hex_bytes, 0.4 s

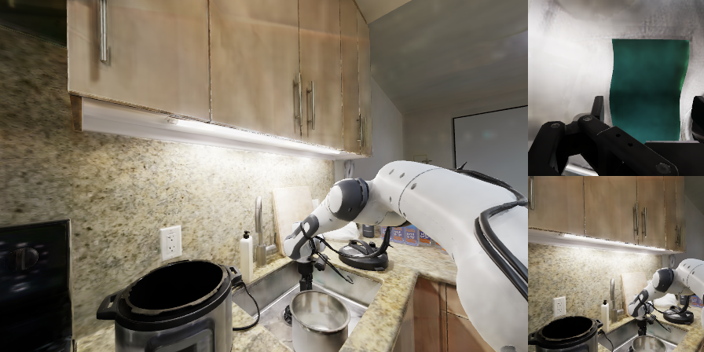R 197 557 868, 9 100 -5, -43 0 -90, 79. Camera 588, 0 -1 100, 100 2 0

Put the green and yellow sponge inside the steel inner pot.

7F780A855800800800000
